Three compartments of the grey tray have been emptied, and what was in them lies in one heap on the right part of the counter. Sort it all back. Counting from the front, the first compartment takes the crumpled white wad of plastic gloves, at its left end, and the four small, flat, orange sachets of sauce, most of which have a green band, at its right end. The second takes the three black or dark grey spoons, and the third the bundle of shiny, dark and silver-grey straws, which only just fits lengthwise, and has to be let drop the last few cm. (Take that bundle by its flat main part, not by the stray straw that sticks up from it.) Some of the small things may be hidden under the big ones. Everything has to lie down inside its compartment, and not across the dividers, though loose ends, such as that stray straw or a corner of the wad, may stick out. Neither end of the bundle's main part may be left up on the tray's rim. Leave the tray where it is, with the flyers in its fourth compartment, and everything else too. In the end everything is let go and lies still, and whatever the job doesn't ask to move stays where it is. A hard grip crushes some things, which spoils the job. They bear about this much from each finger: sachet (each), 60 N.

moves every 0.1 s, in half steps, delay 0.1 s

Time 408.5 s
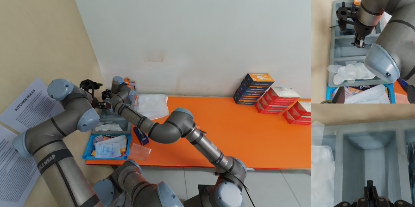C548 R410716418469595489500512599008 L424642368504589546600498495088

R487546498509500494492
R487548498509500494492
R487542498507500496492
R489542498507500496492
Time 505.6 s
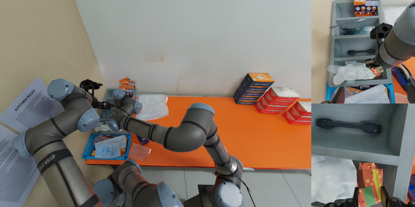C548 R435716390489599499598511514035 L424642368504589546600498495088

R496546491502486487490
R496546491502486487490
R496550493502486487490
R499552494502486487490
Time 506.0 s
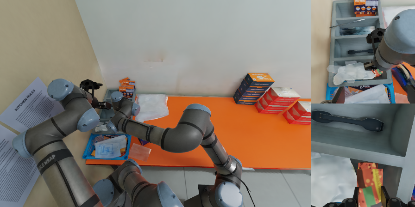C548 R435721389493600499598507519035 L424642368504589546600498495088

R499550496502486487490
R499542496502490489490
R498536498501492494490
R498528498501496496490
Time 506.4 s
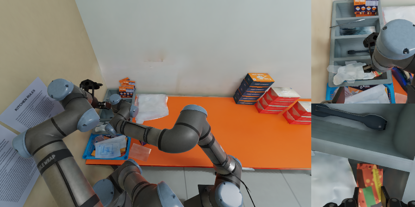C548 R435726389498600500597502524035 L424642368504589546600498495088

R498522498
R498516498500498498514
R498512498500500498507
R499510496500500498507
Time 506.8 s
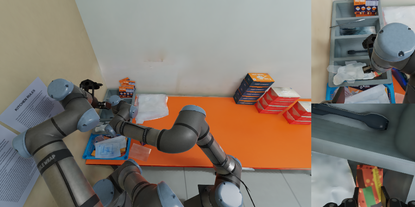C548 R435728389499600500597501526035 L424642368504589546600498495088

R499508496500500498507
R500494498500500498507
R500482500
R500470502
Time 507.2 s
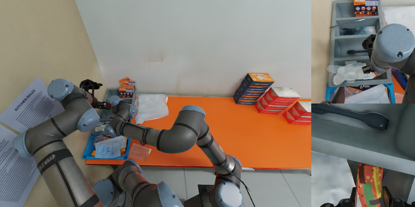C548 R435728389500600500597500526042 L424642368504589546600498495088

R501460504
R501462504
R502458510500500502540
R501458516500500502540
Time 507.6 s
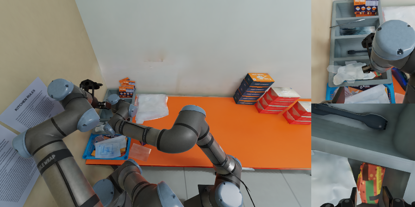C548 R435725389500600499597500526042 L424642368504589546600498495088

R502456522500500502540
R502462520500500502540
R501470516500500502537
R502480510500500500522
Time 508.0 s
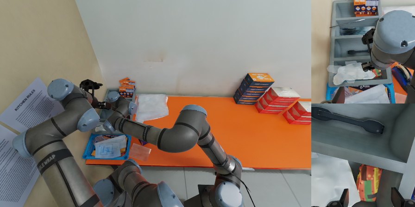C548 R435721391500600500597500526073 L424642368504589546600498495088

R501486506500500500508
R500492502500500500506
hold
hold
